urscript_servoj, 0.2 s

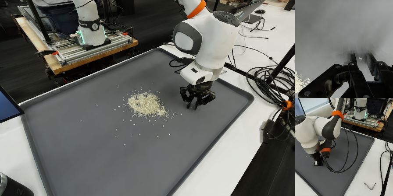R joints 9 60 -7 -68 7 128 57, 754 62 1, 0 0 -100, 81 58 0, 24. Camera 924 -352 454, -52 47 -72, 65 76 3
servoj([0.1561, 1.0496, -0.1142, -1.1849, 0.1264, 2.2422, 0.9904])
rq_move(186)

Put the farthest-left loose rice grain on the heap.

servoj([0.1561, 1.0572, -0.1142, -1.1786, 0.1257, 2.2429, 0.9916])
rq_move(254)
